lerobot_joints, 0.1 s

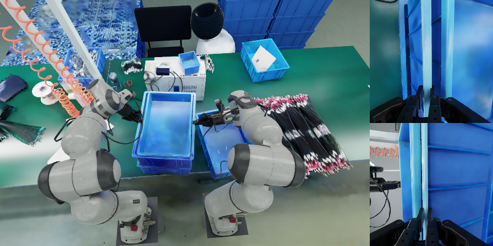R joints 20 -8 -35 -146 64 107 -48, 427 -135 360, 11 90 -43, -6 -42 -90, 10. L joints 3 -6 2 -132 -27 116 25, 468 191 353, -7 -42 -90, -12 -90 43, 16. Camera -121 -45 1347, 49 -2 -87, -8 -100 -1
{"right_j1.pos": 19.7, "right_j2.pos": -8.4, "right_j3.pos": -34.8, "right_j4.pos": -146.5, "right_j5.pos": 64.1, "right_j6.pos": 107.1, "right_j7.pos": -47.6, "right_grip.pos": 11, "left_j1.pos": 2.8, "left_j2.pos": -6.2, "left_j3.pos": 1.5, "left_j4.pos": -131.7, "left_j5.pos": -26.8, "left_j6.pos": 116.1, "left_j7.pos": 25.0, "left_grip.pos": 18}

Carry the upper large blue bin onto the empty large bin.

{"right_j1.pos": 20.4, "right_j2.pos": -7.9, "right_j3.pos": -34.1, "right_j4.pos": -146.9, "right_j5.pos": 66.2, "right_j6.pos": 107.8, "right_j7.pos": -48.5, "right_grip.pos": 0, "left_j1.pos": 3.4, "left_j2.pos": -5.2, "left_j3.pos": 2.2, "left_j4.pos": -130.9, "left_j5.pos": -26.7, "left_j6.pos": 116.0, "left_j7.pos": 25.9, "left_grip.pos": 1}
